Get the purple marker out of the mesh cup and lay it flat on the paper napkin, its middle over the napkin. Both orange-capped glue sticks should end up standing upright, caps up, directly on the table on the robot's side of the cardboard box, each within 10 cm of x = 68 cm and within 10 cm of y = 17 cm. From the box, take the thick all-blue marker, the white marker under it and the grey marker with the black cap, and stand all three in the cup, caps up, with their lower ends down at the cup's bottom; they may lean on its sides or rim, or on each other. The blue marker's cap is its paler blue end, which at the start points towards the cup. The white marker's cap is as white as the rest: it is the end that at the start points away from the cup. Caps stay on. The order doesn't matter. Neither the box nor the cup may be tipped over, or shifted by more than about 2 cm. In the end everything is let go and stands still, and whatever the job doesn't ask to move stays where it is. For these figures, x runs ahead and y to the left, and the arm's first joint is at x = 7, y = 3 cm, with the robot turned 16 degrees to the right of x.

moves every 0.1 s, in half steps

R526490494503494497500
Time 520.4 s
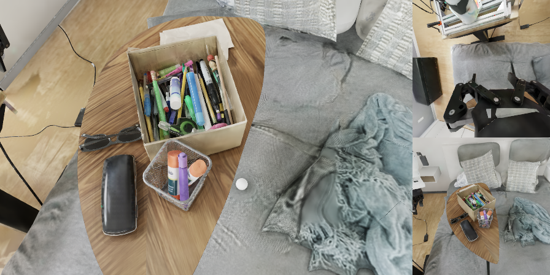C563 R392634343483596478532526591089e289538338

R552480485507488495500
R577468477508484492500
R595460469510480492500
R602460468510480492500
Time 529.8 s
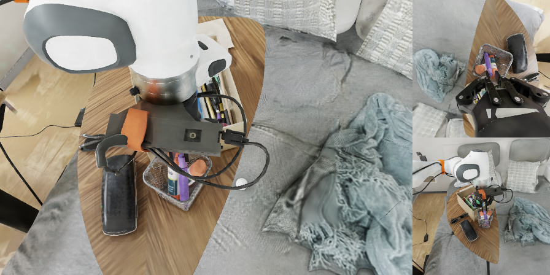C563 R488636307504598483401506512023e366571317

R504518494500494496500
R502512495500494496500
R503508497500494496500
R501506497500494496500
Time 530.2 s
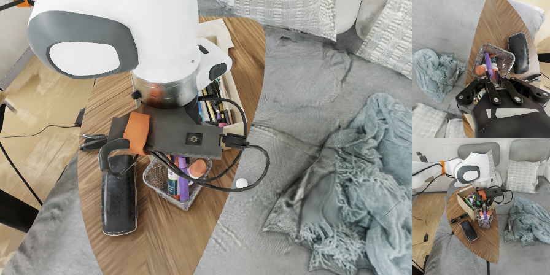C563 R488637307504598483401506512023e366571317

R500504496500494496500
R500504496500494496500
R496504495501496497478
R492502497500498500478
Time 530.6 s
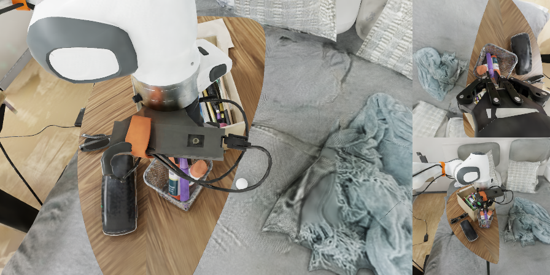C563 R490638306506598483401508510017e366571316

R491500499500498500482
R492502501500500500486
R494502500501500502486
R496502500501500502486
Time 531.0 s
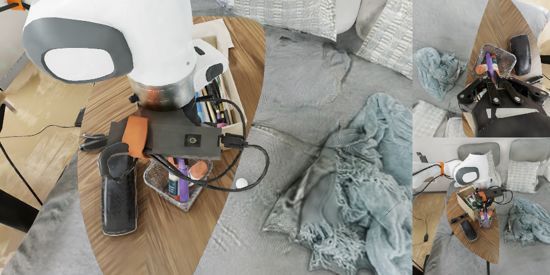C563 R489638306507598483401508509015e364569316

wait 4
R498488501
R496476502
R497462503
R496448506
R498426510503502501490
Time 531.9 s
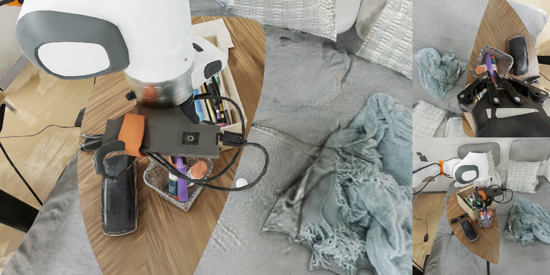C563 R488635305506598483401508509015e364569316

R500412515
R503394518503502497490
R505384522503500492490
R505378522502500488490
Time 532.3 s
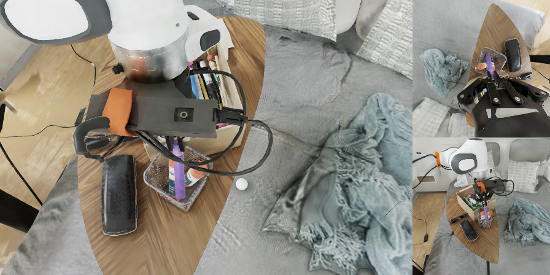C563 R488621306509598483401511510015e363567318

R502374521502498484490
R501408517502498488490
R500444515502500495490
R500476511
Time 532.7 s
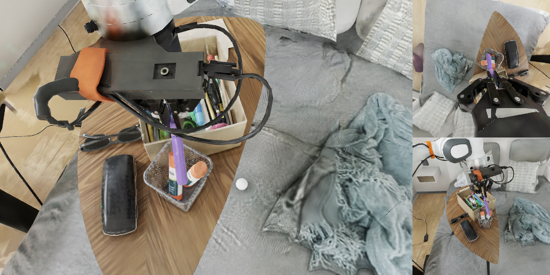C563 R488608308515597482402517509015e360564319

R502494510
R504498509
R506498508
R506498508
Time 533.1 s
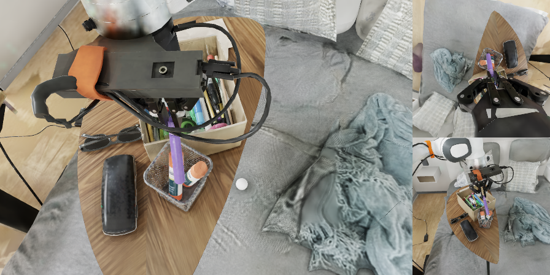C563 R487607308514598483402516509015e360564319

R508498508
R508498503
R506498500
R504498498
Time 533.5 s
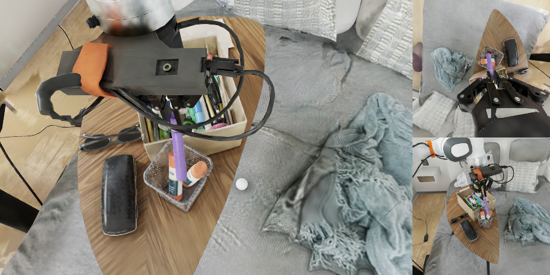C563 R488607309514598484402516509015e362565319

hold
hold
hold
hold
R496502526496490495490
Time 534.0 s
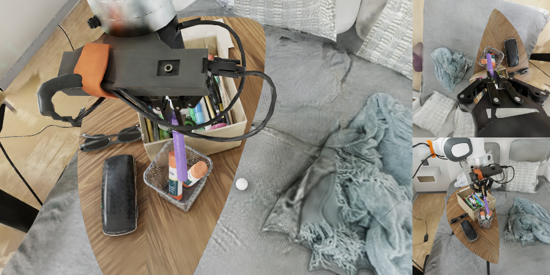C563 R488607309514598484402516510015e362566319

R494502552489480489490
R490504580485472485490
R481502595480466482490
R473500581479470485490
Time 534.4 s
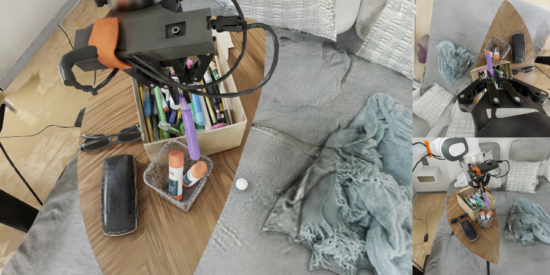C563 R491608319521596483402521499015e359562322

R467502577476470484490
R466504575473468483490
R470506562476472484490
R468508570473470483490
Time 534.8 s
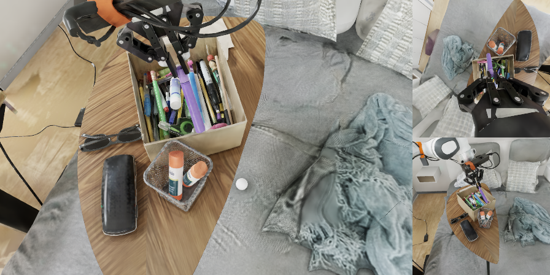C563 R489608333531592478406528482015e351555325

R469508576473470481490
R470508569473472483490
R469510576473472483490
R471512581473472483490
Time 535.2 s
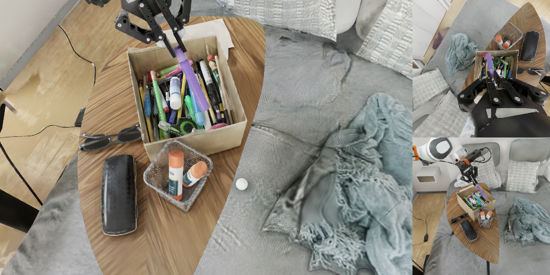C563 R488608344541587473411530465015e346551329

R473512574475476482490
R473516581475476482490
R473516585475474482490
R475516580478476483490
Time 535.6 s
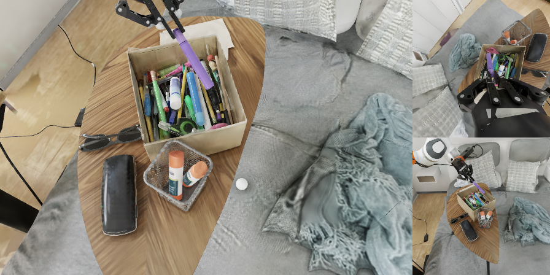C563 R487610356549581469418530451015e344550332

R475518584475474482490
R473520587475474482490
R475520584477476481490
R474524589476476484490
